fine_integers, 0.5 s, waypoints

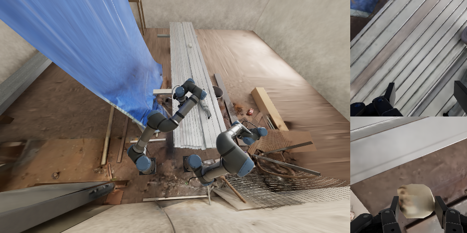R 268 -763 508, 32 8 -94, 89 -37 27, 49. L 561 -175 667, 24 -24 -94, 67 -66 34, 77. Camera -118 -8 1564, 51 -6 -86, -5 -100 4
26806,-76336,50767,24619,16897,4764,4888,56137,-17481,66676,25985,10863,1892,7668

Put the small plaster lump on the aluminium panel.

15648,-81605,36285,26445,20649,6660,936,56135,-17494,66653,25973,10860,1896,7694
